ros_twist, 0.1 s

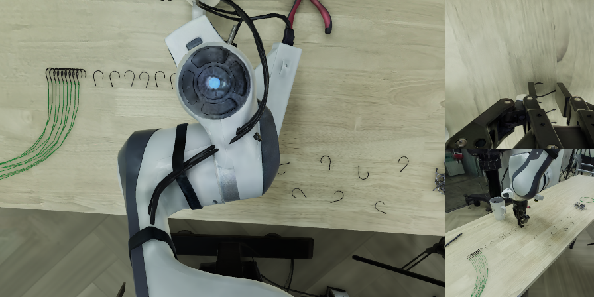R 648 9 17, 0 1 -100, -97 24 0, 28. Camera 645 -10 751, -15 2 -99, 1 -100 -2

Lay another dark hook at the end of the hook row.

twist: {linear: {x: 0.000, y: 0.000, z: 0.000}, angular: {x: 0.00, y: 0.00, z: 0.00}}
gripper: {position: 0.000}
